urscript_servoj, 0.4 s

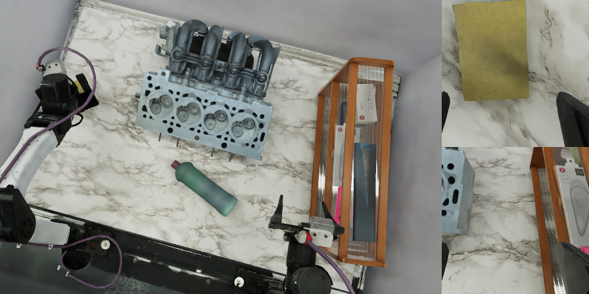R joints 7 40 52 -26 2 -4, 271 -278 322, 97 9 -22, 11 -99 8, 87. L joints 10 101 63 -12 -17 -20, 416 419 82, 55 39 -73, 57 -82 0, 87. Camera 249 -94 1072, 13 4 -99, 25 -97 0
servoj([0.1280, 0.6900, 0.9068, -0.4495, 0.0334, -0.0764]) # right
rq_move(0) # right
servoj([0.1679, 1.7598, 1.1050, -0.2168, -0.2892, -0.3441]) # left
rq_move(0) # left

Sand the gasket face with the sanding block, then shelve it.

servoj([-0.2434, 0.8559, 1.2482, -0.6930, -0.3651, -0.1805]) # right
servoj([0.1708, 1.7671, 1.1382, -0.2418, -0.3183, -0.3609]) # left
